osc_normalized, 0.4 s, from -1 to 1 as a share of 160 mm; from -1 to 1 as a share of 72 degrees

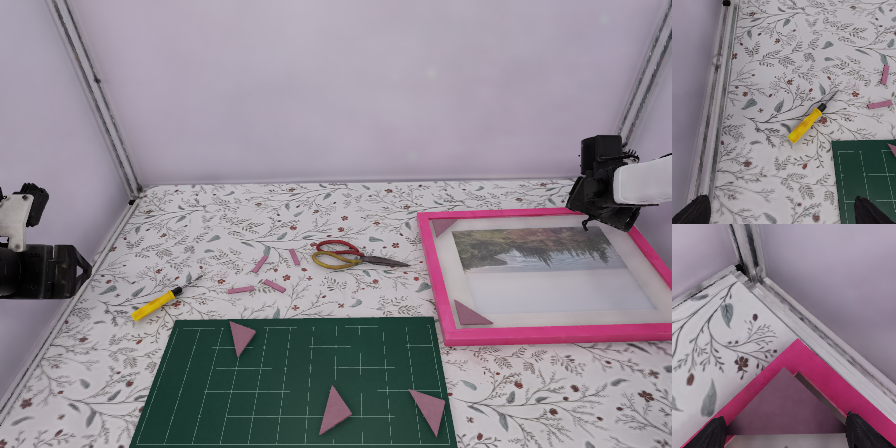R 553 -540 52, 57 -53 -63, -69 -72 -2, 70. L 279 397 206, 69 -5 -72, -6 -100 1, 84. Camera -161 -6 635, 77 2 -64, -2 -100 -5

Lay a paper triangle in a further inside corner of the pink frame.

[0.002, -0.004, 0.003, 0.001, 0.000, -0.003, -0.38, 0.000, 0.000, 0.000, 0.000, 0.000, 0.000, -0.81]
